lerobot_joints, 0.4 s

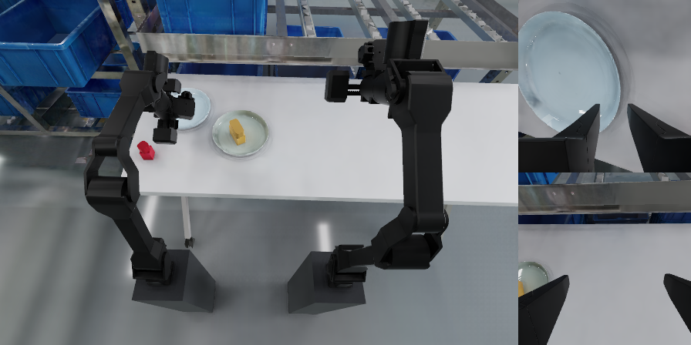R joints 1 81 108 -67 -1 0, 355 -245 279, 76 3 -65, 3 -100 -1, 86. L joints -2 104 97 -61 0 90, 425 243 67, 38 -1 -93, -93 2 -38, 24. Camera -132 -14 718, 50 -1 -87, 1 -100 2
{"right_j1.pos": 1.1, "right_j2.pos": 81.1, "right_j3.pos": 107.8, "right_j4.pos": -66.9, "right_j5.pos": -0.9, "right_j6.pos": 0.0, "right_grip.pos": 100, "left_j1.pos": -1.6, "left_j2.pos": 104.1, "left_j3.pos": 97.0, "left_j4.pos": -60.9, "left_j5.pos": 0.1, "left_j6.pos": 89.8, "left_grip.pos": 28}

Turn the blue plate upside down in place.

{"right_j1.pos": 1.1, "right_j2.pos": 81.1, "right_j3.pos": 107.8, "right_j4.pos": -66.9, "right_j5.pos": -0.9, "right_j6.pos": 0.0, "right_grip.pos": 100, "left_j1.pos": -1.9, "left_j2.pos": 104.3, "left_j3.pos": 92.3, "left_j4.pos": -56.1, "left_j5.pos": 0.0, "left_j6.pos": 90.0, "left_grip.pos": 29}
